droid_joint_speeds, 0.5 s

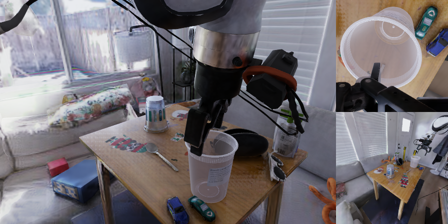R joints 15 -16 -43 -115 4 105 -130, 451 -229 175, 13 21 -97, -97 -20 -17, 89. Camera 133 -449 392, 65 66 -38, 71 -71 -3

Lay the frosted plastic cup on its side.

[-0.01, 0.03, -0.05, 0.03, 0.05, -0.04, -0.06, 0.00]
